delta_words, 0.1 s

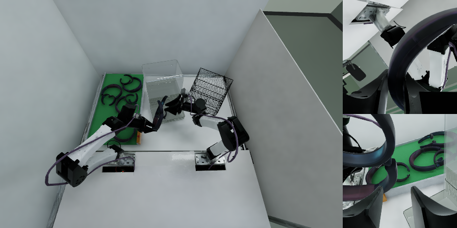R -1 709 430, -98 -14 16, 12 24 96, 36. L -67 738 299, 81 57 11, 30 -57 76, 15. Camera 964, 3 88 47, 100 -4 0

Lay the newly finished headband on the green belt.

R right 7 up 20 away 41 tipnear 2 ccw 2 tipright 6 close 1 L left 22 down 10 away 7 tipaway 10 cw 9 tipleft 7 close 15
